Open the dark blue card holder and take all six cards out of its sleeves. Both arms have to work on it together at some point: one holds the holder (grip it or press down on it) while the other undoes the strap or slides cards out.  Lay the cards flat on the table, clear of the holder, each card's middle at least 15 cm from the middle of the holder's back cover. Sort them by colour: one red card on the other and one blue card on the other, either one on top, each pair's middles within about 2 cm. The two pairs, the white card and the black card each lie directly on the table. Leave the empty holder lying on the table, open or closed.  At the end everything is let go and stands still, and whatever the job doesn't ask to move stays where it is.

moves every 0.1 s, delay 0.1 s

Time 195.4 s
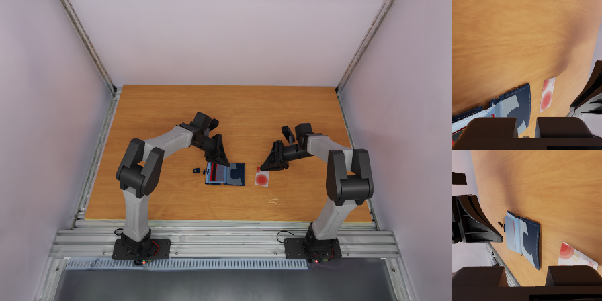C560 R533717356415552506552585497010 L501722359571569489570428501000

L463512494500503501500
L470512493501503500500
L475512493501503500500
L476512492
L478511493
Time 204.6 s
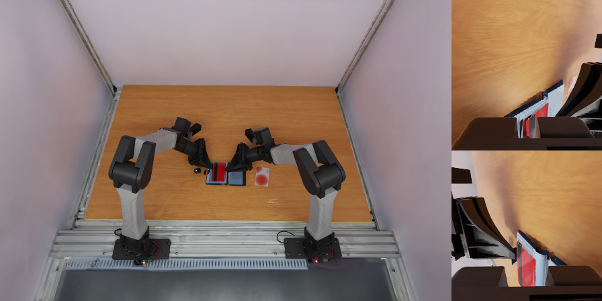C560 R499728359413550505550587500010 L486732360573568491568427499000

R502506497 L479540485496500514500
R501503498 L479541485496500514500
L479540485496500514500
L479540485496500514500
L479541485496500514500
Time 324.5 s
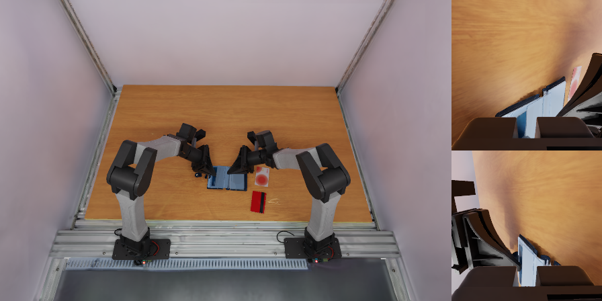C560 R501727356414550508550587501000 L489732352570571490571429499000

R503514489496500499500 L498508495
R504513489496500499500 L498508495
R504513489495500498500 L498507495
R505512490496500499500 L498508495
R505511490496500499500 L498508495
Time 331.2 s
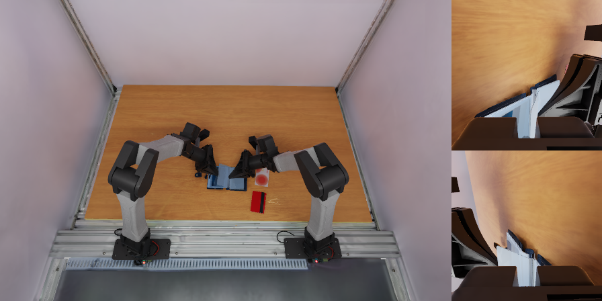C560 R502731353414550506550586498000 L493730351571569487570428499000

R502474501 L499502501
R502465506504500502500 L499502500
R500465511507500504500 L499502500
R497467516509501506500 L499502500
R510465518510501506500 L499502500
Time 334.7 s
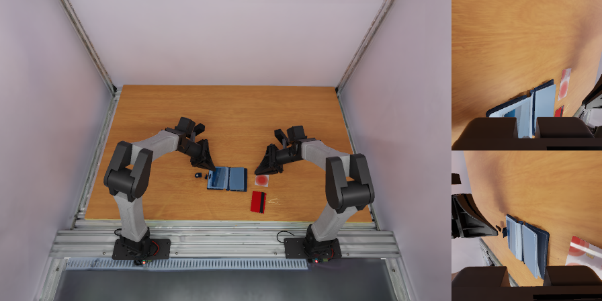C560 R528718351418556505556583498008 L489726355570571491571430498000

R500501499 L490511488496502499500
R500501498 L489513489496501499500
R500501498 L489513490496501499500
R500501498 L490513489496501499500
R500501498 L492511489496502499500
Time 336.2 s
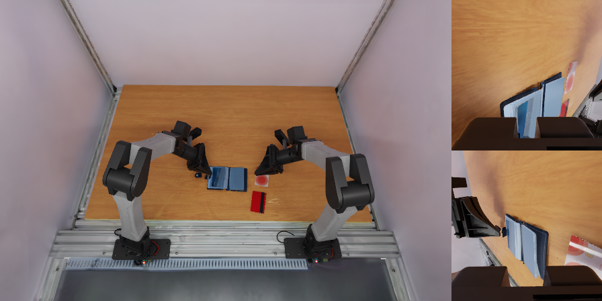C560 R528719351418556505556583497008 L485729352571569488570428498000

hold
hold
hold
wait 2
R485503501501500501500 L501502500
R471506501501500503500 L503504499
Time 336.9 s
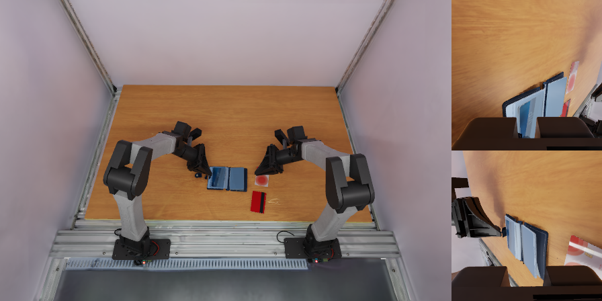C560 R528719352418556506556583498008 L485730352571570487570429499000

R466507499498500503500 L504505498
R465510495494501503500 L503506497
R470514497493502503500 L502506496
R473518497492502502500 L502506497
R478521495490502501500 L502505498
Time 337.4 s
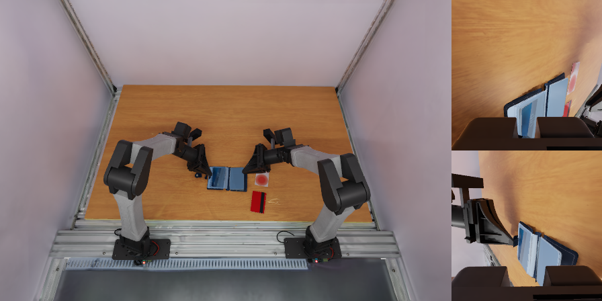C560 R515719353414550509551586506008 L485731352571569488570428498000

R485519495491502500500 L502504498
R488517496492501499500 L501505497
R489517498494501499500 L501506497
R489517499495500498500 L501507497
R492515498495500498500 L502505497
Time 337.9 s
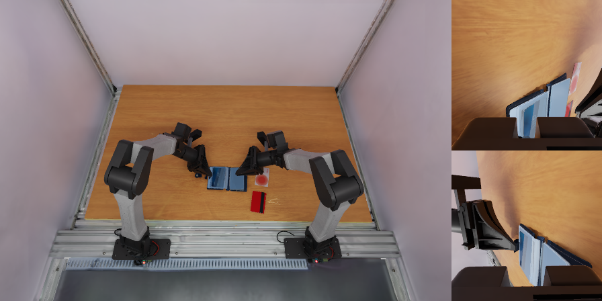C560 R509723353413549508550587501008 L485732352571569488570428498000

R492515498496500498500 L502504497
R491514500497500499500 L502503498
R490515499497499499500 L502503498
R490516499496499499500 L502502498
R493514499497500499500 L502502498
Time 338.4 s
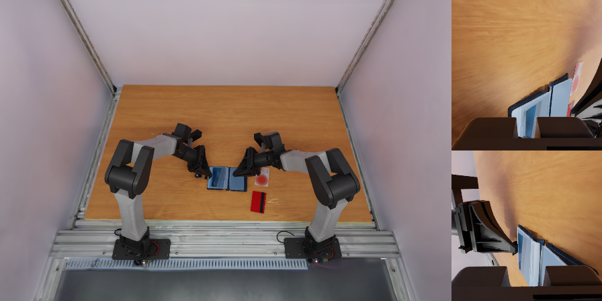C560 R506725352414550508550586500008 L485732352571569488570428498000

R495511500 L502502498
R496510500 L501501498
R497510499497499499500 L501501498
R497510498497499499500
R498508499
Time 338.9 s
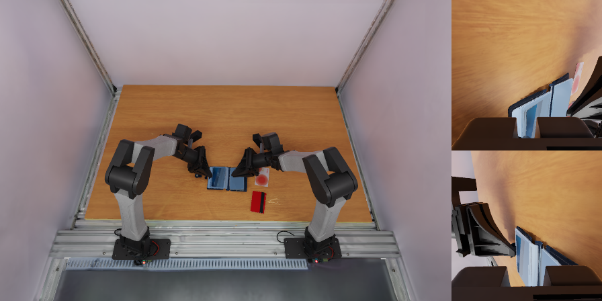C560 R505726352414551508551586498008 L485733351571569487570428499000

R498503500
R498500502
R498499502
R499498503
R499498503
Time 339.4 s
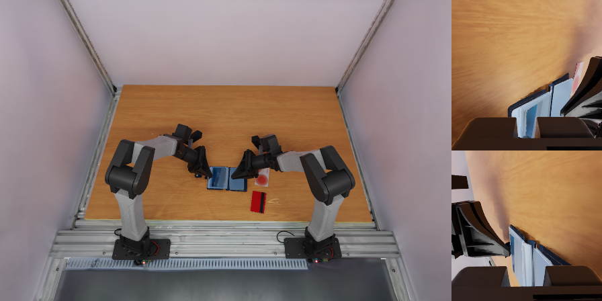C560 R505728351415552506551586497008 L485733351571569487570428499000

R499497503
R499497503
R499498503
R499498502
hold
hold
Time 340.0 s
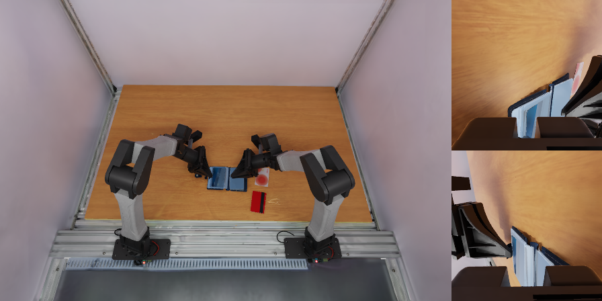C560 R505728352414551506551586497008 L485733351571569487570428499000

hold
L502500500
L503500500
L505501500
L506501500
L506501500
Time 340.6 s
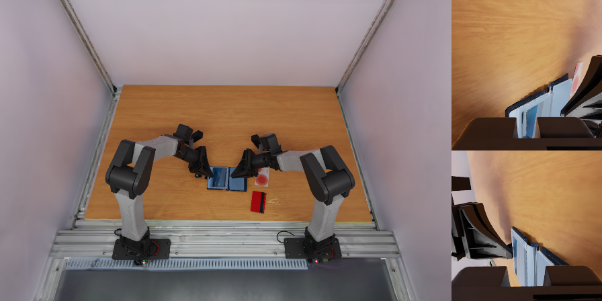C560 R505728352414551506551586498008 L487733351571569488570428499000

L505501500
L503501500
hold
hold
hold
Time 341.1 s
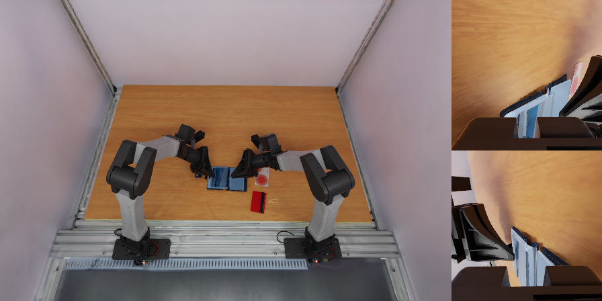C560 R505728352414551506551586498008 L488733351571570488570429499000

hold
R499502500
R497504500
R495505500
R494506499
R494505500
R495504500
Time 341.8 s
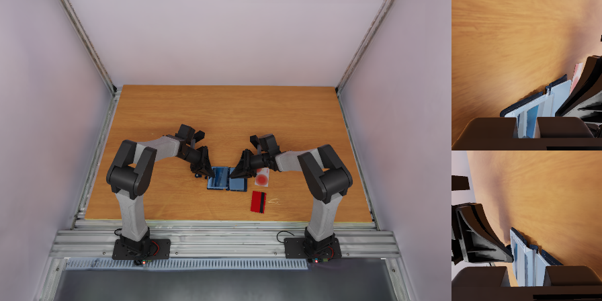C560 R503729352414551506551586498008 L488733351571570488570429499000

R496503501
R496503501
R495503502
R495504502
R497504502
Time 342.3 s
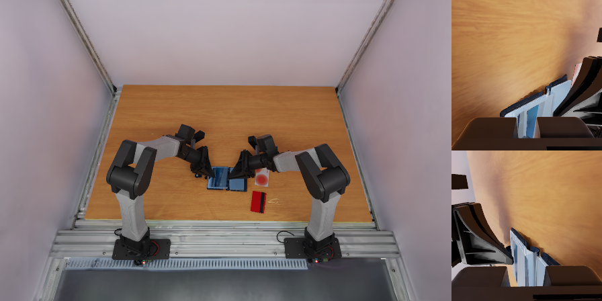C560 R502730352414550505550586498008 L488733351571570488570429499000

R499503502
R500502501
R500502501
R500502501
hold
hold
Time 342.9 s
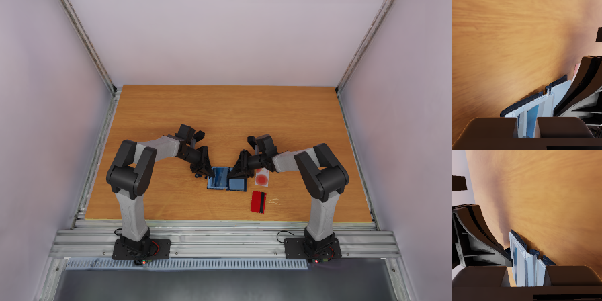C560 R501730353414551506551586498008 L488733351571570488570429499000

hold
R499501499
R499501499
R498502499
R498502499
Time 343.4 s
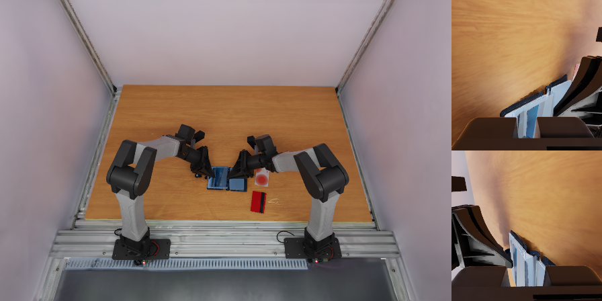C560 R501730353414551506551586498008 L488733351571570488570429499000

R499502499
hold
hold
hold
R500501500500500500492
R500501500500500500492
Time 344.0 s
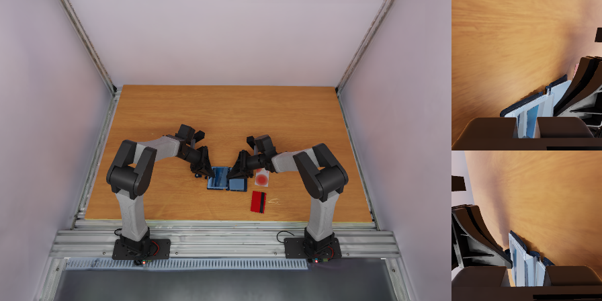C560 R500731353414551506551586498005 L488733351571570488570429499000

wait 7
L497506500500500503500
L493511499500500505500
L490516498500500507500
L488519497500499508500
L488519496500499508500
L488519496499499508500
L488519496499499508500
R503499500 L488519496500499508500
R505499499 L488519496500499508500
R508498499 L488519496499499508500
R511498499 L488519496499499508500
R510498498 L488519496500499508500
R513498497 L488519496500499508500
R515498497 L488519496499499508500
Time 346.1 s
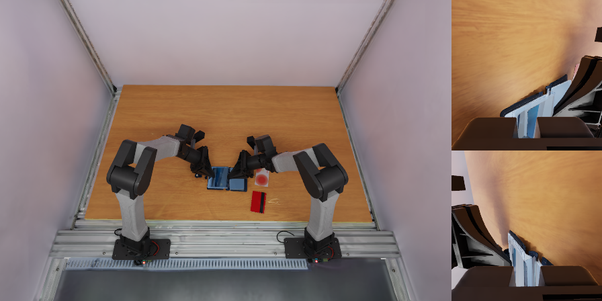C560 R501731353414551506551586498002 L488733351571570488570429500000

R515498497 L488519496499499508500
R513497497 L488519496500499508500
R512497497 L488519496500499508500
R512497497 L488519496500499508500
R512497497 L488519496500499508500
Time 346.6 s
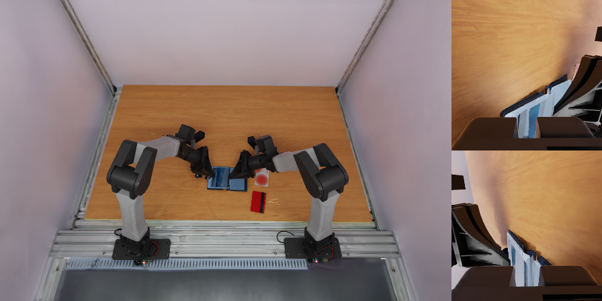C560 R502731353414551506551586499002 L488733351571570487570429500000

R512497497 L487519496500499508500
R510497498 L486519497499499508500
R508497498 L486519497499499508500
R508497498 L486519497499499508500
R508497498 L486519497500499509500
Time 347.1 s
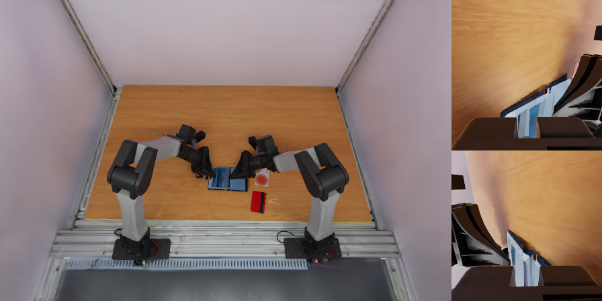C560 R503731352414551505551586499002 L489733351571569487570428499000

R507497499 L485519497500499509500
R506497499 L485519498500499509500
R506497499 L485519498500499509500
R506497499500501500509 L485519498500499509500
R506497499 L485519498500499509500
R506497499 L485519498500499509500
R506497499 L485519498500499509500
R506497499 L485519498500499509500
R505497499 L485519498500499509500
R505497499 L485519498500499509500
R505497499 L485519498500499509500
R505497499 L485519498500499509500
R505497499 L485519498500499509500
R505497499 L485519498500499509500
R505497499 L485519498500499509500
R505497499 L485519498500499509500
R505497499 L483522498500499509509
R505497499 L482525497500499509500
R505497499 L482525496500499509500
R505497499 L480527496500499509500
R505497500 L479530496500499510500
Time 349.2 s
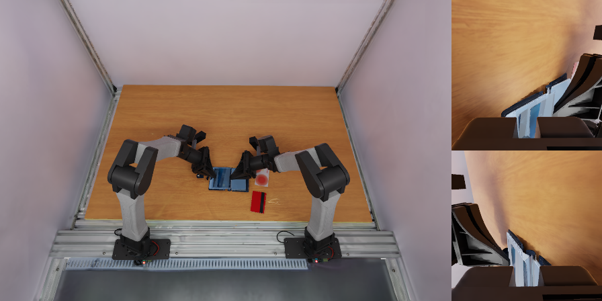C560 R503731352414551505551586498002 L489733350572568486569428499000

R504497500 L478531495500499510500
R504497500 L477531496500498511500
R505497500 L477531495501498511500
R505497500 L477531496501498512500
R506496500 L477530496500498513500
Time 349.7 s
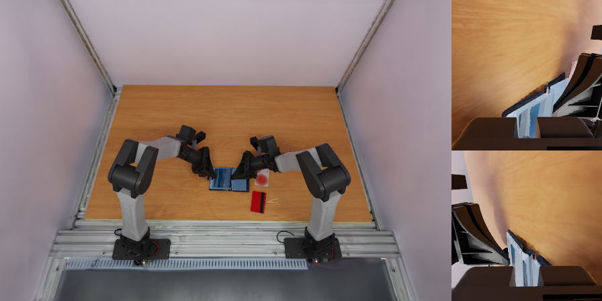C560 R504731352414551505551586497002 L490733350573566486567426499000

R505497500 L477531496500498513500
R502497500502500500496 L477531496500498513500
R498497498 L477530496500498513500
R497497498 L477530496500498513500
R497497499502499500509 L477530496500498513500
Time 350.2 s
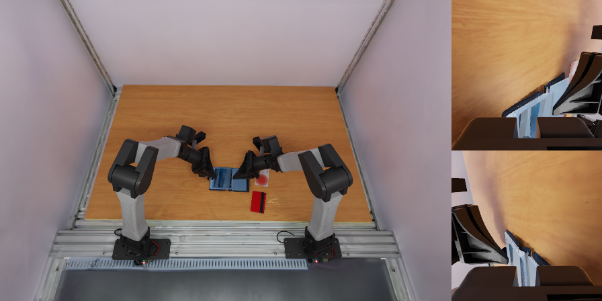C560 R506731352414551506551586495000 L490733350574566486567425499000

R497497499 L477530496500498513500
R497497499 L477530496500498513500
R498498500 L477531496500498513500
L477530496500498513500
L477530496500498513500
L477530496500498513500
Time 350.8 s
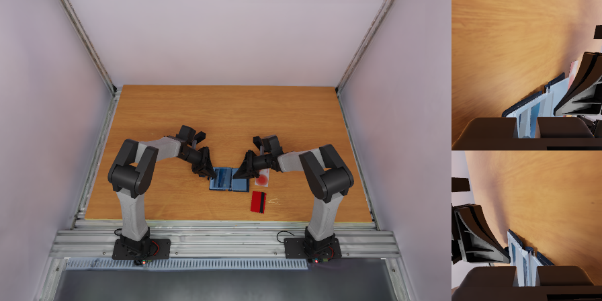C560 R506730352414551507550586497000 L490733350574566486567425499000

L477530496500498513500
L477530496500498513500
L477530496500498513500
L477531496500498513500
L477530496500498513500
R500500500500500500514 L477530496500498513500
R500500500500499500509 L477531496500498513500
L477530496500498513500
R500502501 L477530496500498513500
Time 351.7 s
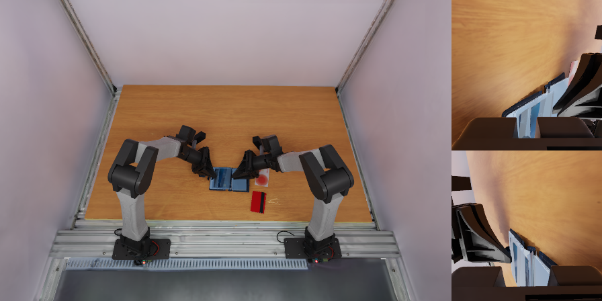C560 R506730352414551506551586498009 L490733350574566486567425499000

R500501502 L477530496500498513500
R500501502 L477530496500498513500
R500501502 L477530496500498513500
R499500502 L477531496500498513500
R498500501 L477530496500498513500
R496501500 L477530496500498513500
R495501500 L477530496500498513500
R494501501 L477531496500498513500
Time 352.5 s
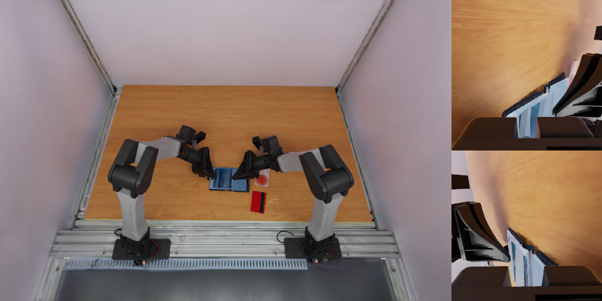C560 R506730351414551506551586498007 L490733350574566486567425499000

R495501501 L477530496500498513500
R495502502 L477530496500498513500
R496502503 L477531496500498513500
R496502502 L477531496500498513500
R497502502 L477530496500498513500
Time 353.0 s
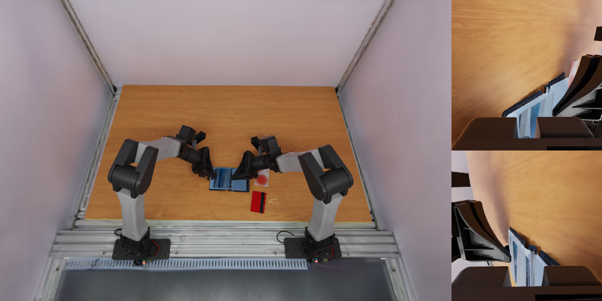C560 R505730351414551506551586499007 L490733350574566486567425499000

R497502502 L477530496500498513500
R497502502 L477530496500498513500
R497502502 L477531496500498513500
R498501502 L477530496500498513500
R498501501 L477530496500498513500
L477530496500498513500
L477530496500498513500
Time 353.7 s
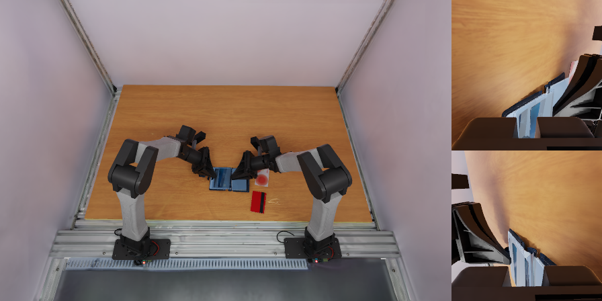C560 R504731352414551506551586498007 L490733350574566486567425499000

L477530496500498513500
L477530496500498513500
L477530496500498513500
R501501500 L477530496500498513500
R501502500 L477531496500498513500
R501502500500500500493 L477530496500498513500
R501501500500500500493 L477530496500498513500
L477531496500498513500
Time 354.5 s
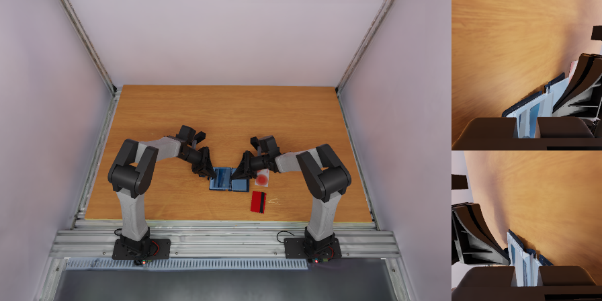C560 R504731352414551506551586498001 L490733350574566486567425499000

L477530496501498513500
L477530496500498513500
L477531496500498513500
L477530496501498513500
L477530496500498513500
L477531496500498513500
L477530496501498513500
L477530496500498513500
L477530496500498513500
L477530496500498513500
R502500499 L477530496500498513500
R503500499 L477530496500498513500
R505500499 L477530496500498513500
R507500498 L477530496500498513500
R508500498 L477531496500498513500
R509499498 L477530496501498513500
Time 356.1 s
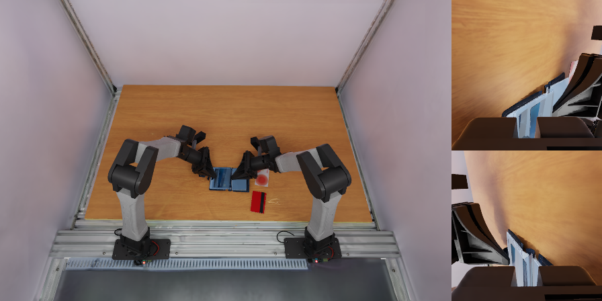C560 R504731352414551506551586498001 L490733350574566486567425499000

R509499498 L477530496500498513500
R508499498 L477530496500498513500
R508499498 L477530496500498513500
R508499498 L477531496500498513500
R508499498 L477531496500498513500
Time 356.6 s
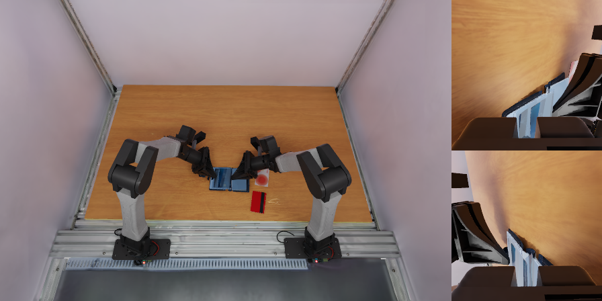C560 R505731352414551505551586499001 L490733350574566486567425499000

R507500498 L477530496500498513500
R505500498 L477530496500498513500
R503500498 L477530496500498513500
R502500498 L477530496500498513500
R502500498 L477530496500498513500
